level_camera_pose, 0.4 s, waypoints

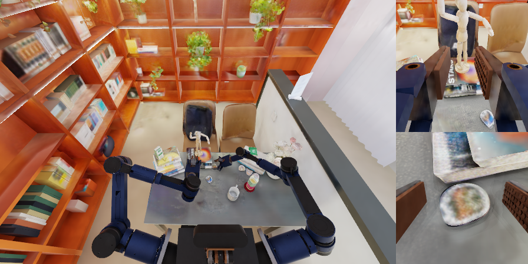R 128 1226 680, -68 72 13, 19 0 98, 71. L -34 873 538, 7 45 89, 100 -1 -7, 25. Camera 1256, -1 75 66, 100 2 0
R532807420432572513519500598071 L492718385507545589600499493025

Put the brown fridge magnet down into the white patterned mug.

R532810420432572513518500598072 L492718385507545589600500493025
